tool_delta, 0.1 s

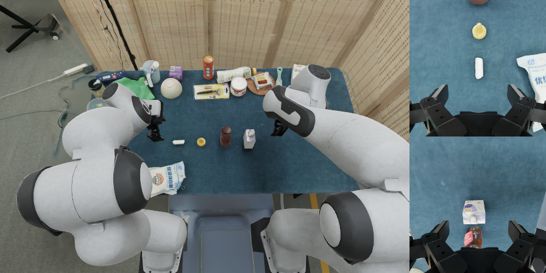R 256 873 454, -19 98 -1, -1 -1 -100, 85. L -202 933 465, 35 94 4, 1 4 -100, 85. Camera 1088, -2 91 42, 100 2 0

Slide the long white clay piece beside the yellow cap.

R503507502500500497501 L501511496497499498501
